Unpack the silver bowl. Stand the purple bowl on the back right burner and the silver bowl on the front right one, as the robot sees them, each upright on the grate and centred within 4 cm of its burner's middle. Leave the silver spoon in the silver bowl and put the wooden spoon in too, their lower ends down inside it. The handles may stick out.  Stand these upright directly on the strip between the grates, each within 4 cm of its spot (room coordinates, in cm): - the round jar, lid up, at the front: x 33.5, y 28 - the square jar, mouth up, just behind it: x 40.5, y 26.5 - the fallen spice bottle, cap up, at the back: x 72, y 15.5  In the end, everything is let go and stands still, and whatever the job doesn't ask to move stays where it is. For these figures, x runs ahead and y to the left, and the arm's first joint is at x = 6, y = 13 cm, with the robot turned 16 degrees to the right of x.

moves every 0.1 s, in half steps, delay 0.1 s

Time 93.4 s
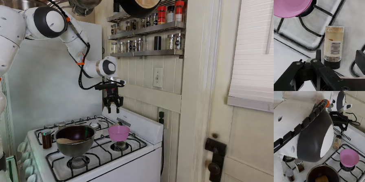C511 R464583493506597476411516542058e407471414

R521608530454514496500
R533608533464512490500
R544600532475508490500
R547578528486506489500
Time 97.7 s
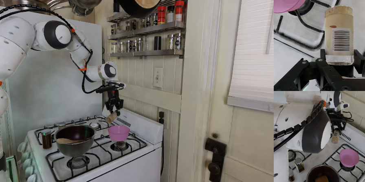C511 R466586498513595472416526548045e406476420

R486494480
R491496486
R494496492
R495492494
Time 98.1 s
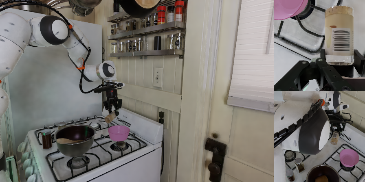C511 R465587496513595472417526549045e405473418

R496492497
R497494499
hold
hold
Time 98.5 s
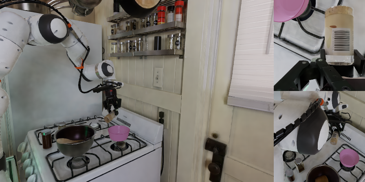C511 R464585496514595472417527548045e404472417

hold
hold
R504500503505504493490
R504500503509510487490
R504496503519520471490
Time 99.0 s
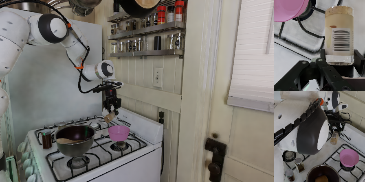C511 R465586496516595474418528551045e403471417

R503492501527530460490
R502488499535538448490
R500486496540544441490
R502486495545548436490
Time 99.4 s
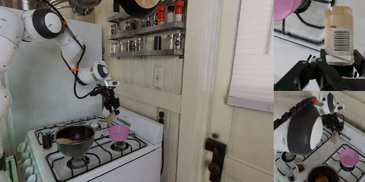C511 R467585499537592484437537568045e398468415

R502486495548550435490
R505488496548550435490
R509488500550552434490
R512490507551552431490
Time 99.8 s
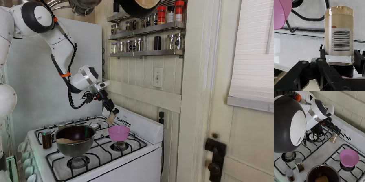C511 R466584499563577492469534589045e389466415

R518492514550552429490
R525496515547550431490
R528496517541548434490
R531506523532538442490
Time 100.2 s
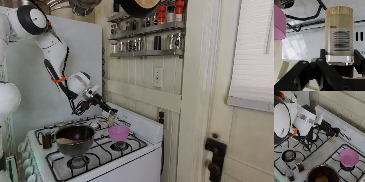C511 R466584498582557491501515599045e381469420

R531516527524530453490
R530526526514520464490
R528530522508514474490
R527524518504510480490
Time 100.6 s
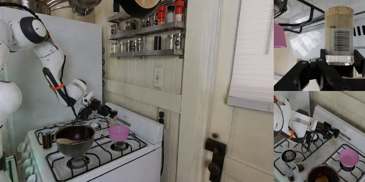C511 R467589499589544486514503599045e376477428

R523516516499506485490
R518508514498504487490
R515502513497504490490
R514498511498504492490
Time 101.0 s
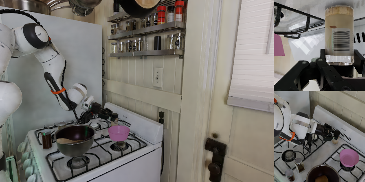C511 R468593500590542485516501599045e376481431

R513498509497504493490
R513498509497502493490
R512498507497502493490
R512498507497502493490
R512498507497502493490
R511498508497502495490
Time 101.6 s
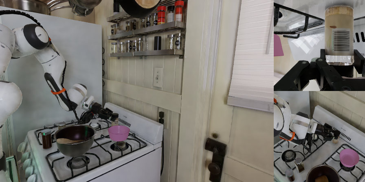C511 R469593501590540485516500599045e376483432

R507498505
R504498503
hold
hold
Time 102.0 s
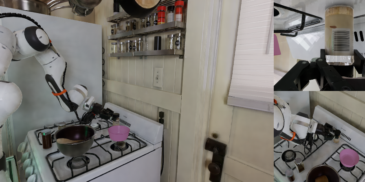C511 R470593502591538485516501599045e375484433

R496496497
R496496497
R498498496
hold
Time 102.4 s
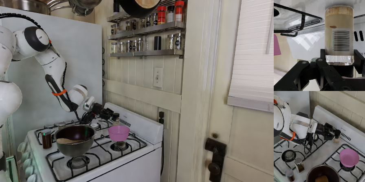C511 R470593502591538484517500599045e375485433

hold
hold
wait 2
R499498498498500501520
R499498498500500500520
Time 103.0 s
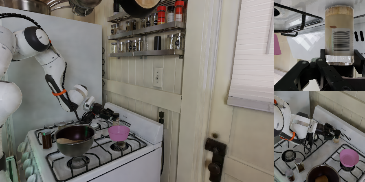C511 R470593502591538484517501599045e375484433

R499496498500500500520
R497498499500500500514
R489494501
R479492501
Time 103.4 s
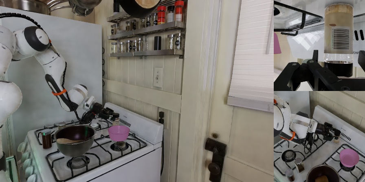C511 R470592502591538484517501599065e375484433

R456478506499500503500
R435466507501500506500
R428436508503500516500
R429410505505500529500
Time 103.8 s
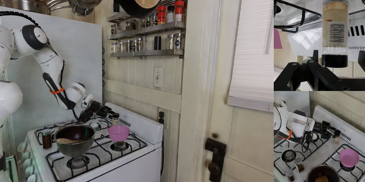C511 R463587504590540484517501599066e374480430

R446396499506500535500
R463392491507500539500
R476416487507500532500
R482442486504500527500
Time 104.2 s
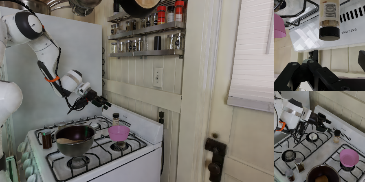C511 R457571505583554485517501599066e375470421

R486476489502500517500
R488500493501500511500
R491512495
R493516499
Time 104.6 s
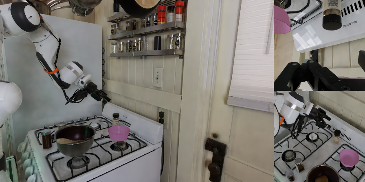C511 R456566504579559485517501599066e377465415

R496512500
R498510501
R499508503
R501506502
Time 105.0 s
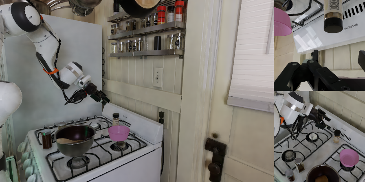C511 R455568504579560485517502599066e378465415

R499504503
R500502504
R500502504
R500500504
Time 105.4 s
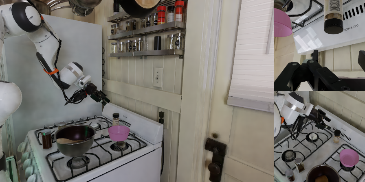C511 R455568504579560485517502599066e378465415

hold
hold
hold
hold
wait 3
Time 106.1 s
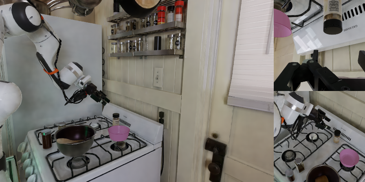C511 R455568504579560486517502599066e378465415

hold
hold
hold
hold
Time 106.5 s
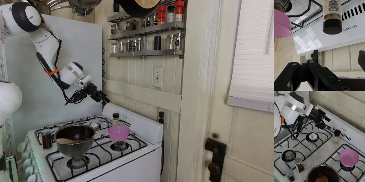C511 R455568504579560486517501599066e378465415

hold
hold
hold
hold
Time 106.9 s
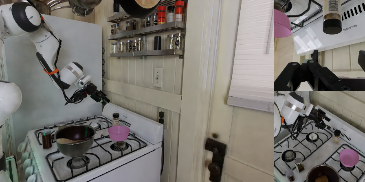C511 R455568504579560486517501599066e378465415

done
